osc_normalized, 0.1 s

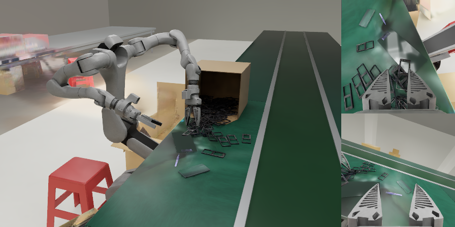R 365 -250 184, 94 1 -35, 12 -95 28, 119. L 462 91 77, 10 -33 -94, -94 27 -20, 67. Camera 946 -1674 810, -31 89 -34, 94 33 0

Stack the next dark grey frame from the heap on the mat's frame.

[0.000, 0.000, 0.000, 0.000, 0.000, 0.000, -0.98, -0.030, 0.032, -0.001, 0.002, -0.009, -0.080, -0.13]
